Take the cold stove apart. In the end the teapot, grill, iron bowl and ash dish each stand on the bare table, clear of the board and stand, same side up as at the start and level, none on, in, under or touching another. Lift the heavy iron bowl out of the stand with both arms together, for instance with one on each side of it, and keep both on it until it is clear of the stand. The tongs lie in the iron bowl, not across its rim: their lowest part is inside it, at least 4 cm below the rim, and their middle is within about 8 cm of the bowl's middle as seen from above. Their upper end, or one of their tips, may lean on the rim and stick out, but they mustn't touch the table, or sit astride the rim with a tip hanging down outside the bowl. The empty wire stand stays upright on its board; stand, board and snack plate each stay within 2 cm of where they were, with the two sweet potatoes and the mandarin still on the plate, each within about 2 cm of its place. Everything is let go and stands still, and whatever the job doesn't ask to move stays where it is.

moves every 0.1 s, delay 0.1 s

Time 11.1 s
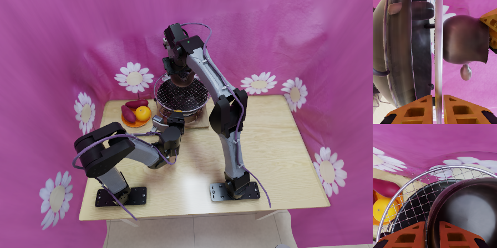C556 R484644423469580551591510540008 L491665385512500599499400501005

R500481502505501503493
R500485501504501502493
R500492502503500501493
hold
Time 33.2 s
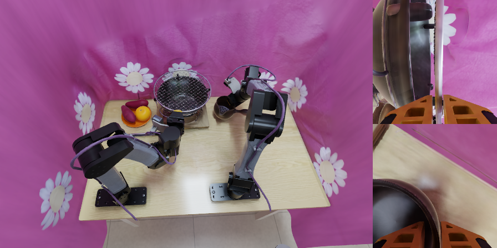C556 R557690419476586545582493557010 L491665385512501599499400501005

R498480500505497502491
R497487500503498502491
R497495500
R498499501
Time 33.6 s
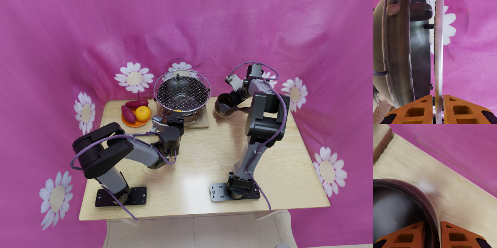C556 R557685419475584549581491558010 L491665385512501599499400501005

hold
R500499502
R500499503
R501499503
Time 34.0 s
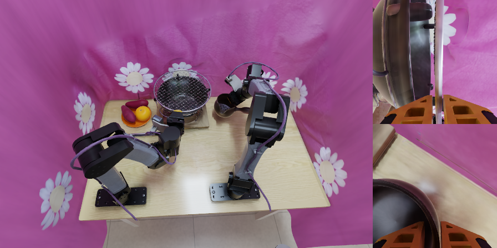C556 R557685419474583548581492558010 L491665385512501599499400501005

R501499503
R501499503
R501499503
R500499502
R500500502
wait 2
R505500498500502500491
R510500494500503500491
R521499485500508500491
R531497476500511500491
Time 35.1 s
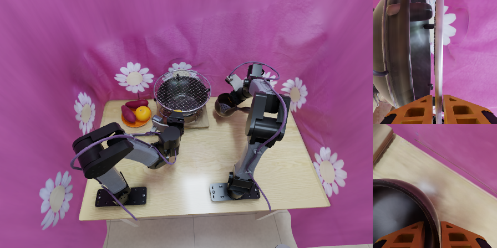C556 R558684419474583549582491557010 L491665385512501599499400501005

R533497470500513500491
R534496469501514500491 L500497499
R533498469500514500491 L500494498
R532500469500514500491 L500492497
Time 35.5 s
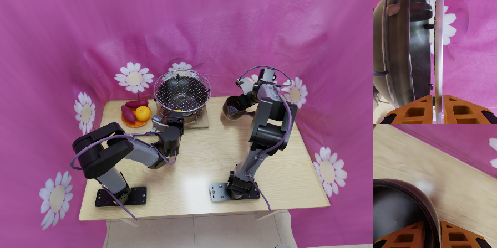C556 R569682411481583552588491547010 L491665385512501599499400501005

R534500469500515500491 L501487495
R534501468499515500491 L502482493500501500496
R533501468499515500491 L503478492
R532502466499515500491 L510476488501503498496
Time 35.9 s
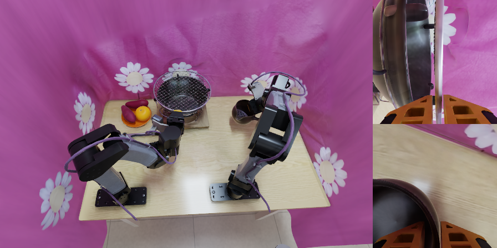C556 R580680403489582556593490534010 L491664384512503599501400503005

R531505463498515501491 L517474485502505497496
R529506463497515501491 L521473483503506496496
R527507462497515502491 L527474482503508495496
R524508460497514502491 L532475481504509495496
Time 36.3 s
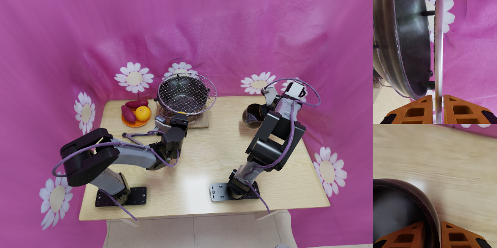C556 R591679394498582558597489519010 L496662379519505598504400504005

R522509458497514502491 L534476481504510494496
R521510458497513502491 L538479486504511493496
R520510458497513502491 L541483493503512494496
R518511459497512502491 L544488496502513495496
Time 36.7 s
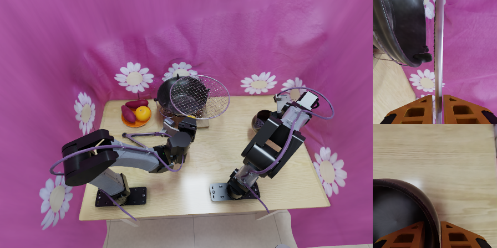C556 R601678382507582557599489503010 L507659373530505595504400504005

R517511459498511502491 L548491501502516495496
R516511459498510502491 L550492505502517494496
R515511461498509502491 L550492508502518494496
R514511462498509503491 L550493510501519494496
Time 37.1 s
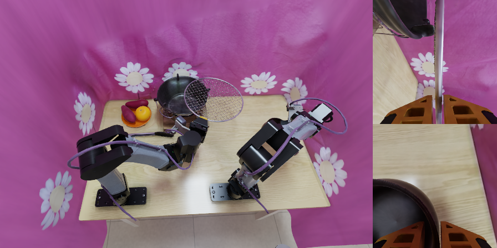C556 R610679370517582555599488487010 L519662374541508591507400505005

R513511463499509503491 L550493511501519494496
R512512464499508503491 L549494512501519494496
R510513467499507503491 L550495512501519494496
R508514470499506503491 L550496512501519494496
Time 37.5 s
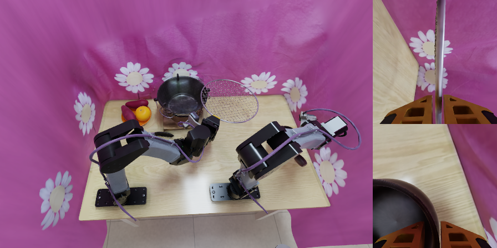C556 R618679359524582552596488475010 L533665377555510583508401507005

R506515473499506503491 L549496512501518495496
R504519476499505504491 L548500511500518495496
R502522479500504504491 L547498512500517495496
R502524481500503504491 L545496513501515494496
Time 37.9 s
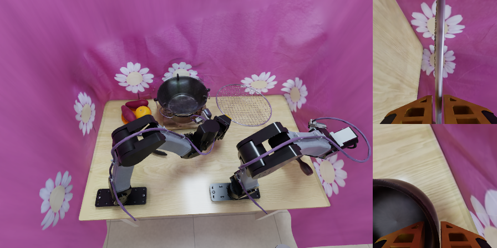C556 R623680350529582550593487466010 L548671381567515572512401510005

R501526485500501504491 L543498513501513495496
R501526490500500503491 L541502513501512495496
R500525493500500503491 L539504512501511496496
R499524495 L537506513501510497496
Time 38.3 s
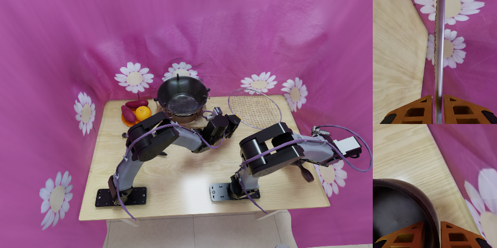C556 R625683345530582548592488462010 L560678384575520563515402513005

R498524496 L536507513501509497496
R497523497 L535508514501508497496
R495522499 L532507513501507497496
R494520500 L524502510502506497496
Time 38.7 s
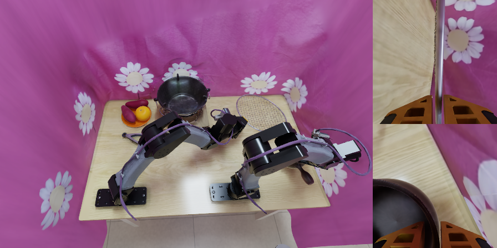C556 R626686343530582548592488462010 L572689388579526556520404517005

R494518500 L518500509503505496496
R494518500 L515497508503504495496
R493518500501499503491 L514501508503503495496
R493518499500500503491 L512503507503503496496
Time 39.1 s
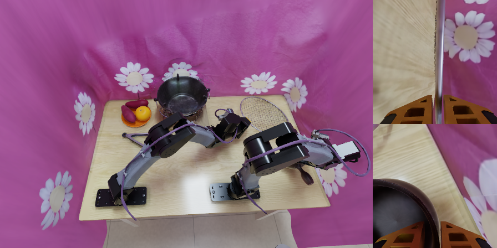C556 R626687344531582548592488462010 L575691389580527554521404517005

R492517499500500503491 L509502504502502497496
R493516499500500503491 L506504503502502497496
R494515499500499503491 L504506502502502497496
R493514499500499503491 L504509502502502497496
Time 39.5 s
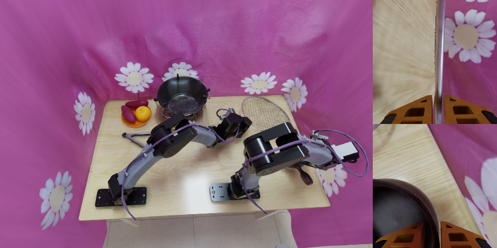C556 R626688344531582548592488462010 L577692390581526553520403516005

R494513499500500503491 L504510502502502498496
R496508500 L503511502502502498496
R499503500 L503512501
L502511501
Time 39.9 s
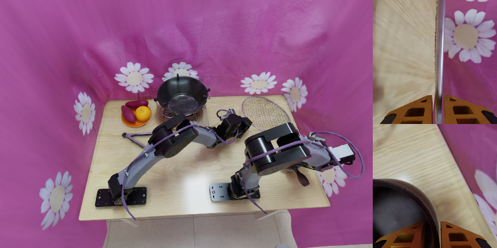C556 R624691343529583548592490462010 L578693390581524553519403515005

L502510501
L502509501
L502509501
L501509501
L501509501
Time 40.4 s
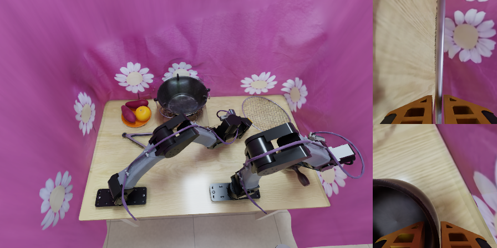C556 R625691343529583548592490462010 L578694391581523553518403515005

L501508500
L501506500
L500504499
L500503499
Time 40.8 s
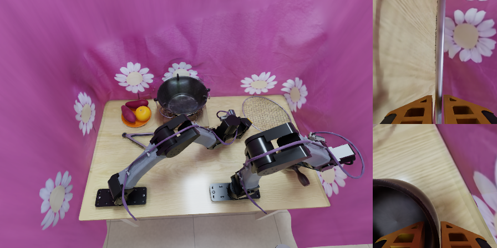C556 R625691343529583548592490462010 L578695391582522553517402513005

L500503498
L500503498
L500503498
L500503499
L500502499
L500502499
L500502499
L500502499
L500502499
L500502499
L500502499
L500502499
L500502499
L499502499
L499502500
R499501500 L500502500499500501514
R499502500 L500502500499500501505
R499503500 L501500501499500500506
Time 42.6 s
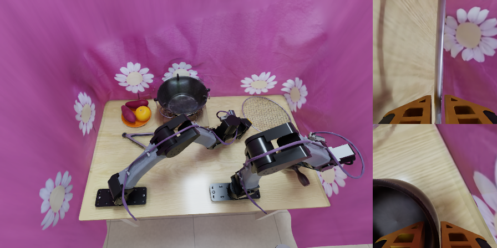C556 R625691343529583548592490462010 L578698390582525551520403515010

R500504500 L502488504502499497500
R500504500 L503484505501498499500
R501504500 L503486505498498502500
R501504500500500500514 L503490505495498507500
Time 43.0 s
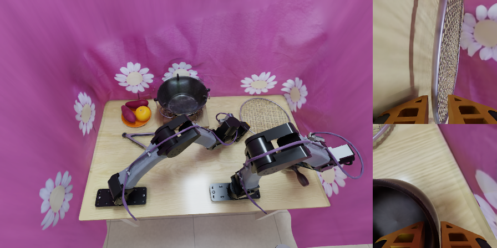C556 R624692343529583548592490462010 L577703389580533549527406519012

R501504500 L501495504492498511500
R501504500500500500516 L499499503490498513500
R501505499499500500505 L497502501490498515500
R501505498499500500511 L494503499490498514500
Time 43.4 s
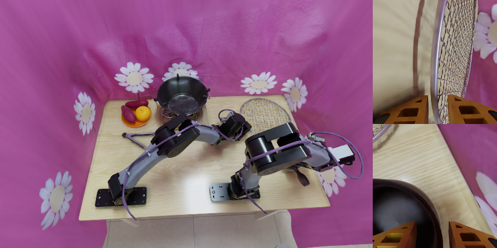C556 R624691344528582550592491462027 L578705390575548546540412526012

R500504498499500500509 L491504498491497512500
R499499497499500500505 L487502495494497508505
R499494497 L483500493495497506505
R498487495 L478490489496497505508
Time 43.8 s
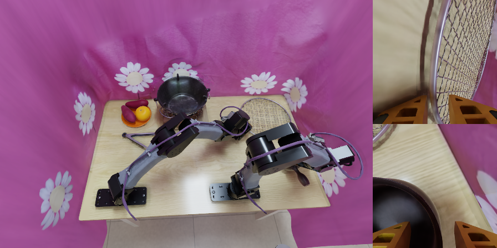C556 R624692343528582550592491462035 L578705389571556543546417531015

R496479493 L473481486496497505506
R495474493 L473468485496497505508
R496468495 L477455488497497504506
R497467496500498498500 L481441491498497502500
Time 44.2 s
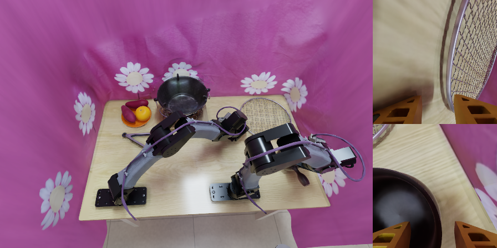C556 R624690341528583549592493461035 L571705385567563540553423535025

R494469496 L482430494501498500500
R492470496 L481423495502498498500
R490470497 L480423496503499498500
R486468502 L473431496505501500505
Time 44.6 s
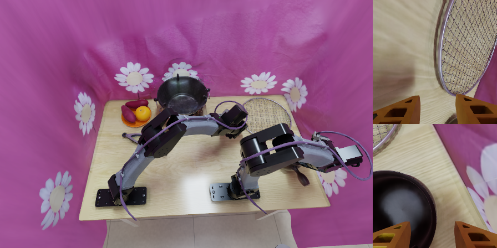C556 R623684340528583549592492461035 L566693382563568537557427537026

R482466505 L466439498506503502505
R478465508 L459444500508504503500
R483472507 L468456502507503502500
R479473511 L467458502508504502500
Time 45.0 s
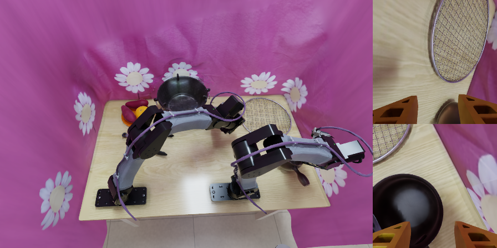C556 R619677341529582550592491462035 L557681381561571536562429534031

R474472513 L465459500509506503500
R470468515 L459458499509507504500
R469464515498503499500 L456452500511508503505
R468466513497505500500 L456449501512508503505
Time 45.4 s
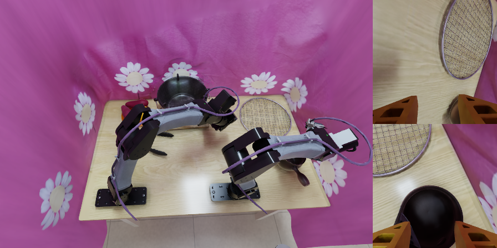C556 R612671347526581552594492466035 L547677381558574534569433528032

R468470512497506501500 L457453499511509504500
R467474511497507503500 L457456498511509504500
R467476510497508503500 L455459497511509505500
R467478509498509503500 L455462496510509506500
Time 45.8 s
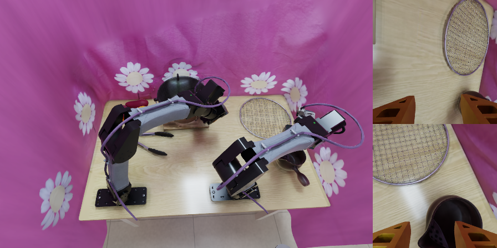C556 R602663355524582553594493467035 L535667382557575534574435518035

R466480509499510504500 L455463499510509505500
R465483509499511504500 L454466502510509505500
R466484510500511505500 L454470504510508505500
R467485510500512505500 L454475508510508505500
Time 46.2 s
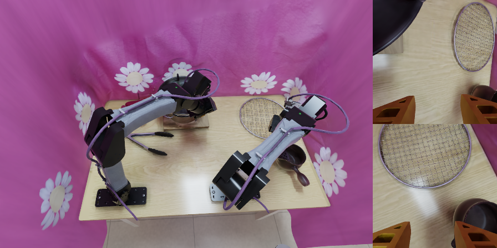C556 R590660363519583552594499467035 L522661383554577533580440509035

R468485510501513505500 L455480510510509505500
R470484510501513504500 L458482512510509504500
R470484510502514504500 L458484514510509504500
R472484511503515504500 L459483516510509504500
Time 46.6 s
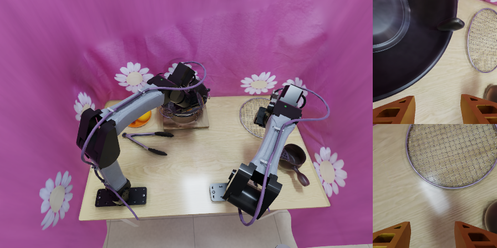C556 R576659370512585552593508465035 L509660389551579533584445502035

R473485511503514504500 L461482516510509503500
R473487511503514504500 L461481518511509503500
R473487512503514503500 L462480519511509503500
R473488512503514503500 L464480521512509503500
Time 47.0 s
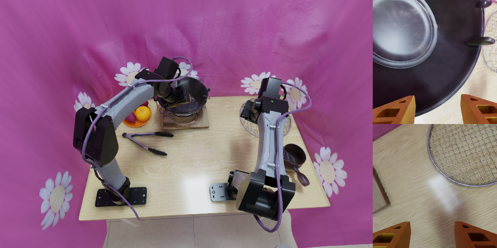C556 R562659375507585552591517461035 L494661396549582531587450495035

R473488513504514503500 L465480523512509504500
R473488513505514503500 L465483524511510504500
R473488513506513502500 L466487524510510505500
R472488515507513502500 L466490524509509505500
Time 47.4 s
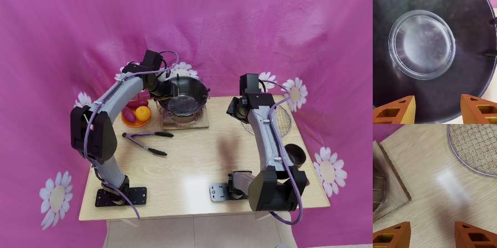C556 R550660378504586550588521457035 L484659403548581533588454487035

R471487517508513502500 L467490523509509505500
R471486518509513502500 L469489522509509504500
R470486519510512502500 L473492522509508504500
R470487520510512503500 L477495522508506503500
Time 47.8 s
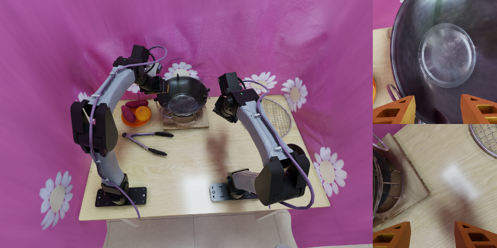C556 R537662381502587550585525454035 L473660410546582533589458480035

R470487520510512503500 L482498521507506503500
R473488521510511502500 L487499520507504501500
R478488521510510502500 L491498518507503501500
R484488520510510501500 L494496516507502500500
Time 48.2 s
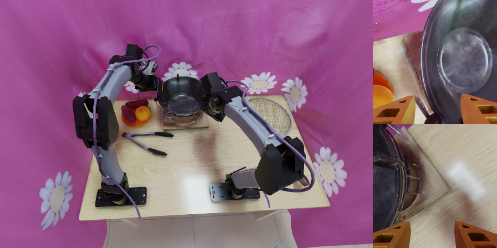C556 R525664385500586551582529451035 L468664415546583531589461476035

R491486517510509500500 L496493516507501500500
R493486517510507499500 L496490517508501499500
R495486516509506498500 L496488517509500499500
R496487516508505498500 L497487516509500499500
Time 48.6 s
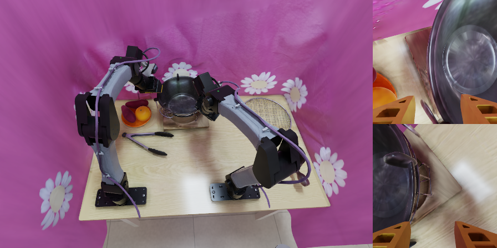C556 R521665388500585552579532448035 L467667416546584529588460475035

R496488515508505498500 L497486516509500500500
R497487514508505498500 L497487516509500500500
R498486513508504498500 L497486516509500500500
R499487513508504497500 L497485515509499499500
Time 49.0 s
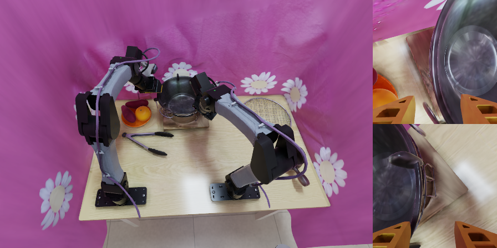C556 R519667389500585552579532447035 L467668417546584529588460475035

R499487513508504497500 L498484515509499499500
R499487512508504497500 L498484515509499499500
R501486511508504497500 L498484514509499499500
R502484510507504497500 L498486512508499500500
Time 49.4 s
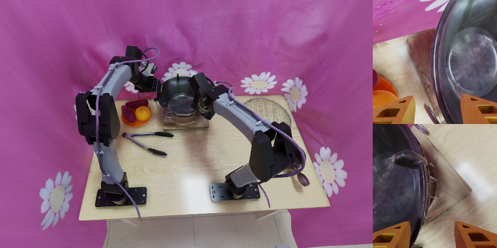C556 R518668391500585553578533447035 L466667418546583530588461474035

R503484509507504497500 L499489508506500500500
R503485509507504497500 L500491504504500500500
R504485508507503496500 L500493502
R504487507506503497500 L500495500
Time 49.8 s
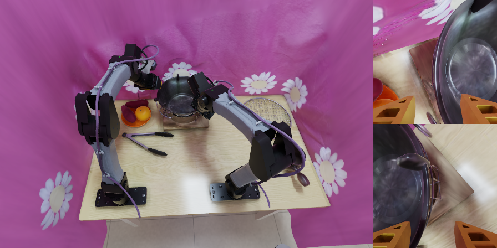C556 R517666391501584554578534447035 L466666421546582535588461473035

R504491505504503497500 L500496499
R504495503503502498500 L500496499
R502498501 L500496499
L499497499
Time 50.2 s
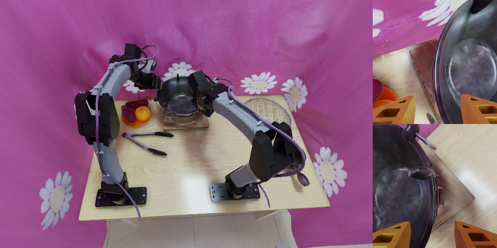C556 R518664393504581558578534447035 L466665421546581535588462473035

L499497498
L500497498
L500498498
L500498498
L500498498
L500498499
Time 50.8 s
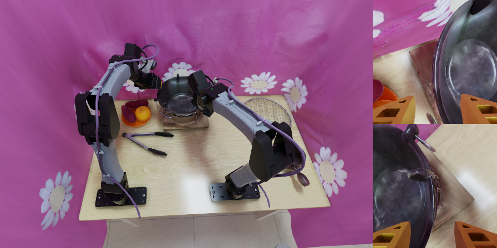C556 R518664393505581558578534447035 L466665421546581535588462472035

hold
hold
L500502499
L500502499
L500502499
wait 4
R501503501 L501504501
R501506503 L502506503
R501512508 L505512507
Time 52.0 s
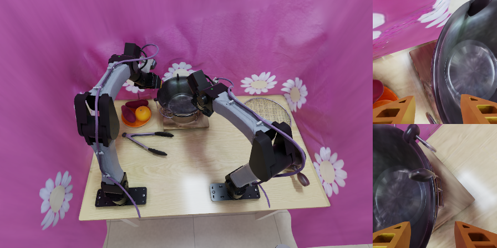C556 R518664393505581559578534447035 L466664421546581536588462472035

R502516511 L508516510
R501516511 L507518512
R502517512 L508522512
R502516511498498499500 L508526512497499500500
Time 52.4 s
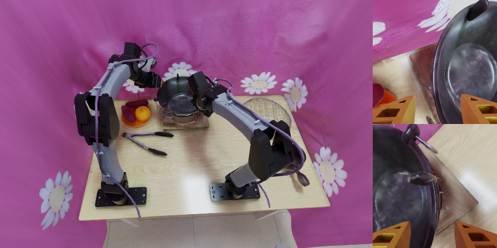C556 R518666395504580560577535447035 L467663422547580538588462471035

R501516511498498499500 L508529512496499500500
R502516510497498499500 L507531512495499500500
R501515509497498499500 L507529511496498500500
R502515508497498499500 L507527511496498500500
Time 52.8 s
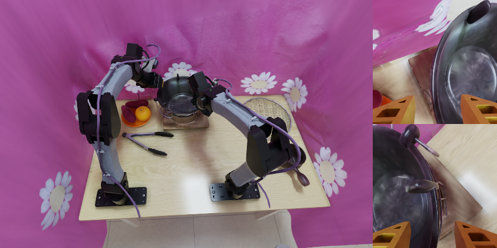C556 R518668398504580560577536447035 L468666424547580538588462470035

R502515508498498499500 L508526511496498500500
R502514506498498499500 L506527510495498501500
R502512504497498499500 L505526508495498501500
R502509503497498499500 L504521508496497500500
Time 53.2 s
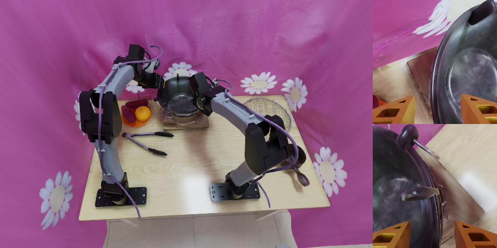C556 R519670399504580560577536447035 L469668425547580537588462470035

R502509503497498498500 L503517507497497500500
R502508503497499498500 L503517507497498500500
R502508502497499498500 L503518506497498500500
R501506502 L503517505497498500500
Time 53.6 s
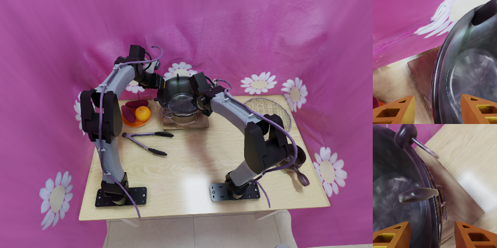C556 R519672400505581558577534447035 L470670426547580537588462471035

R501501501 L502512504497498500500
L501505502
hold
L500497501
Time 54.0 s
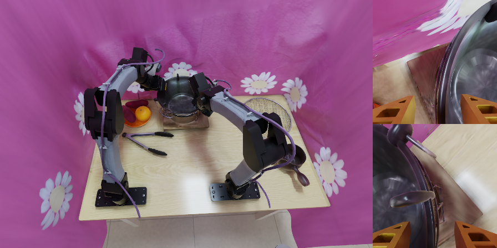C556 R519673400505582558578533447035 L470674427546581535588462473035

L500497500
L500497500
L500498500
L500498500
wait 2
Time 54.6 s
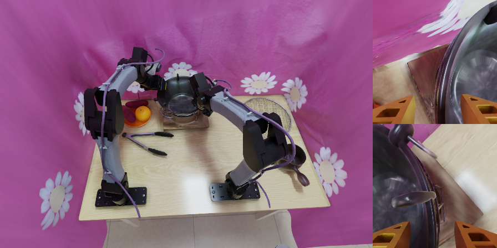C556 R519673400504581558578533447035 L470673427546581536588462473035

hold
hold
R500501499500500500465 L500500499500501500465
R500501499500500500465 L500500499500501500465
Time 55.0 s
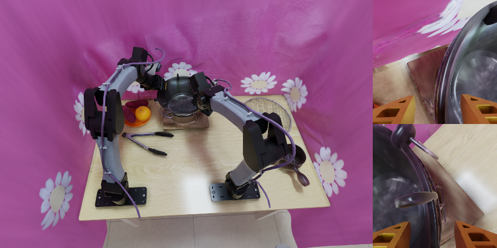C556 R519672400504581558578534447015 L470673427546581536588462473015

R500501499500500500486 L500499499500501500485
R500501500500500500493 L498500500500499501492
R500501500500500500493 L498501500500499501492
R500501500500500500493 L498500500500499501492
R500497500 L498496499
R500493500 L498492499
R500482500 L498482499
R500472500 L498472499
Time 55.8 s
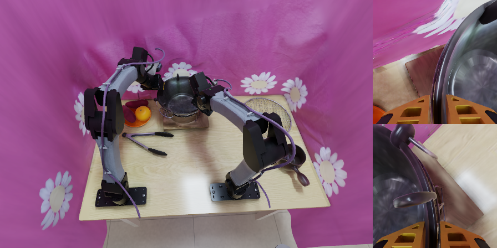C556 R519672400504582557578533447009 L471673427547581535588461472009

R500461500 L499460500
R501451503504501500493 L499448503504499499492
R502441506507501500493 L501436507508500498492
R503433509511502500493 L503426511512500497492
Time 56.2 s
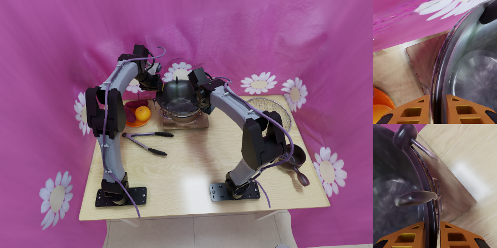C556 R518669397503587549579528446008 L470672423543586526590462477009

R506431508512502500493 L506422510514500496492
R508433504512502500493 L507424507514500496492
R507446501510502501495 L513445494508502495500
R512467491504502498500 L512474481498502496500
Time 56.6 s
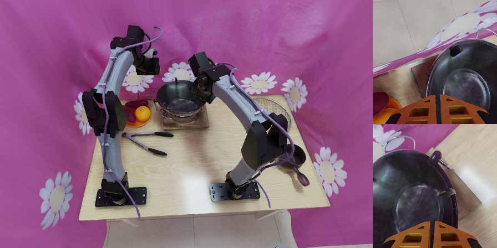C556 R517651400501583556578535448000 L469650429543581540590466473000

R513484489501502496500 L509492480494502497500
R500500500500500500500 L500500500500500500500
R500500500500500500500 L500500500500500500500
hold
